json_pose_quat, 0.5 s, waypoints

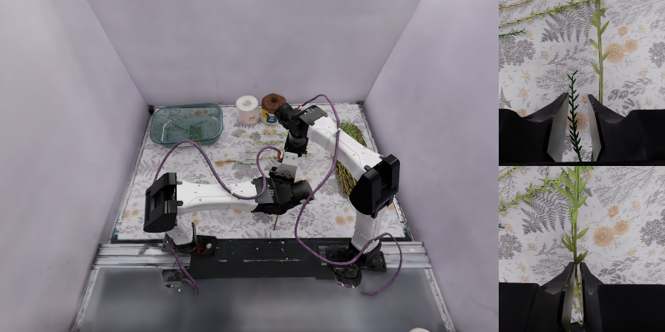R 336 -68 156, 38 -11 -92, -25 -97 1, 7. L 206 -21 157, 82 -12 -56, -14 -99 0, 22. Camera -145 41 850, 51 7 -86, 9 -100 -3
{"right": {"position": [0.336, -0.068, 0.156], "rotation": [0.032, 0.971, -0.122, 0.202], "gripper": 0.007}, "left": {"position": [0.206, -0.021, 0.157], "rotation": [0.034, 0.880, -0.062, 0.470], "gripper": 0.022}}

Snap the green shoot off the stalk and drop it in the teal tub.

{"right": {"position": [0.335, -0.068, 0.156], "rotation": [0.033, 0.972, -0.121, 0.199], "gripper": 0.000}, "left": {"position": [0.208, -0.016, 0.145], "rotation": [0.027, 0.884, -0.072, 0.461], "gripper": 0.023}}
